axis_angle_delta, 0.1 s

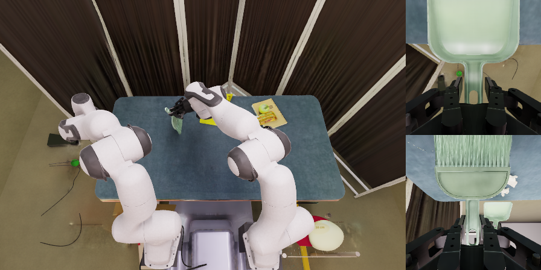R 604 228 211, 4 82 -57, -100 4 -1, 20. L 488 676 150, -2 29 -96, -100 -4 1, 35. Camera -91 31 1247, 47 2 -88, 3 -100 -1

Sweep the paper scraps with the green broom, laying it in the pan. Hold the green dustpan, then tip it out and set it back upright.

right position: -1.7 -2.4 -0.6; rotation: -0.99 0.12 0.00 4.0; gripper: 0.0
left position: -0.9 -4.7 0.4; rotation: -0.97 -0.23 -0.03 2.0; gripper: 0.0
